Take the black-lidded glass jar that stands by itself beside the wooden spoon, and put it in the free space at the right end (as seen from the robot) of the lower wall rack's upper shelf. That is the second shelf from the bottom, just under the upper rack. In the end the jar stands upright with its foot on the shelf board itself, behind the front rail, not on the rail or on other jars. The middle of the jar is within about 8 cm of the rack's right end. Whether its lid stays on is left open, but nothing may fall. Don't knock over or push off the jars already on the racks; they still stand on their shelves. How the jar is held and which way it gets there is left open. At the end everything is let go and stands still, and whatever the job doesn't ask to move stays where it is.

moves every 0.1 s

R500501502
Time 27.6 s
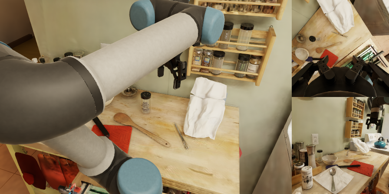C534 R521604422498600500553501415085

R502504506501498499500
R504509513503496499500
R505515520505493498500
R505520527506491498500
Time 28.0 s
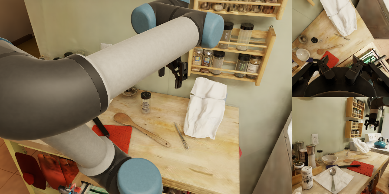C534 R523607428500600505558504419085

R505525532506489497500
R504529536507488497500
R502532538508486497500
R499533539509485496500
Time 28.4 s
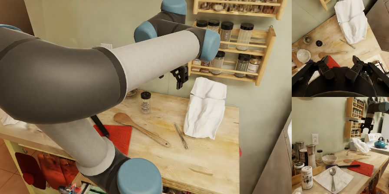C534 R524617441503599515570509429085

R496535539510484496500
R493536539510483495500
R490536537511482495500
R486535535511482494500
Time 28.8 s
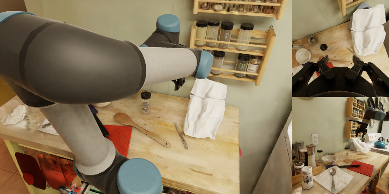C534 R522628455505595530584512447085

R482534531511482494500
R479533528510482493500
R477530523510482493500
R475528519510483493500
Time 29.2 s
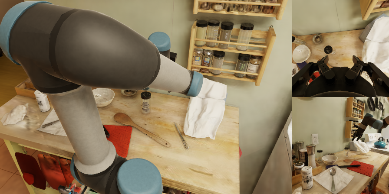C534 R516639466506589545595510469085

R474525515510484494500
R474522511509485494500
R475519508508486494500
R477516505507488495500
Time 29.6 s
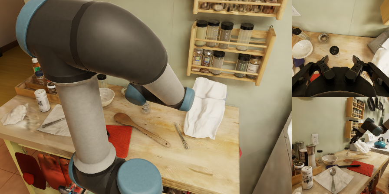C534 R507645470503583556599504487085

R479514502506490496500
R483511500505492497500
R486508499503493497500
R491506499502496498500
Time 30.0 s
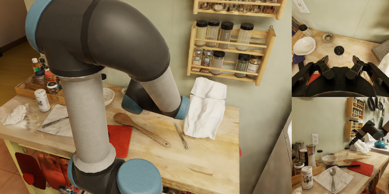C534 R502648471501579562600500497085

R494504498
R497504498
R498503498
R498503498
R499503498
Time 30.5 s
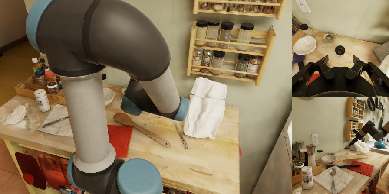C534 R501648471501578562600500498085

R499502499
hold
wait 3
R500505503507500500500
R500508507515500500500
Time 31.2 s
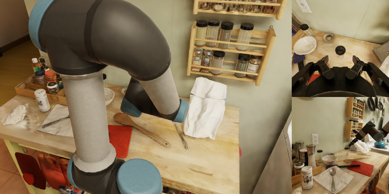C534 R501650472501575566600500498085

R500511509519500500500
R500509509518500500500
R500506506512500500500
R501505506511500500500
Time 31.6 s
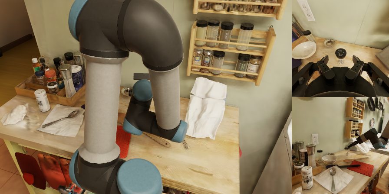C534 R500653474501561579600500499085

R501504507510500500500
R501505507511500500500
R501504506509500500500
R501503506508500500500
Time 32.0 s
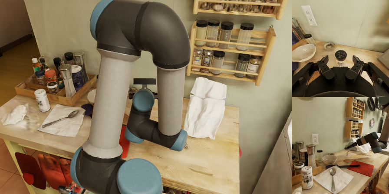C534 R500654477501551586600500499085

R501503506508500500500
R501502506507501500500
R502502505506501500500
R502502505505500500500
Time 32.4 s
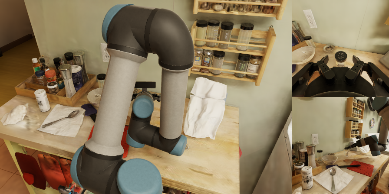C534 R501656478501544590600500498085

R501501505504500500500
R501501505504500500500
R501500505503500500500
R501501504503500500500
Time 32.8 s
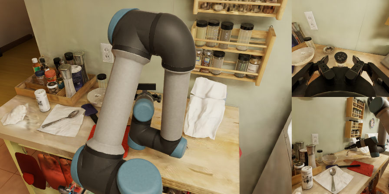C534 R501656480501540592600500499085

R501500503503500500500
R501500503
R501500503
R501500504502500500500
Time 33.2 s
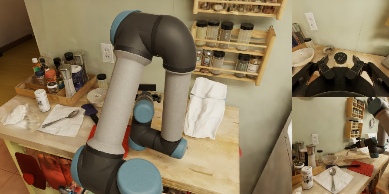C534 R501657481501538593600500499085

R501500504
R500500504
R500500503501500499500
R500500503
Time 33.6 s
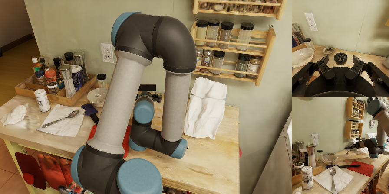C534 R501657482501536593600500499085

R500500503502500500500
R500500504
R500501503
R500500502
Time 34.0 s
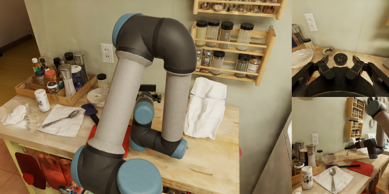C534 R501657482501535594600501499085

hold
hold
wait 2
R500499501501500500460
R500499501501500500460
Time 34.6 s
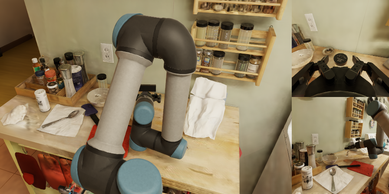C534 R501657483501535594600500499076

R500500500501500500460
R500500500500500500460
R500500500500500500460
R500500500500500500460
